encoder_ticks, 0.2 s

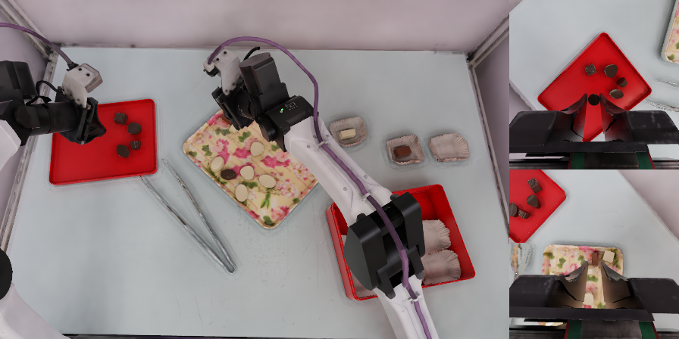R joints 31 148 131 -24 -15 -13, 543 65 74, 50 60 -62, 77 -64 0, 25. L joints 14 123 95 -33 28 40, 498 368 67, 53 -35 -77, -55 -84 0, 24. Camera 161 0 750, 33 1 -94, 2 -100 0
2406,3730,3542,1776,1877,1905,25,2210,3445,3123,1675,2362,2499,24

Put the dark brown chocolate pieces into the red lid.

2410,3774,3572,1792,1884,1911,24,2201,3464,3127,1692,2356,2491,13
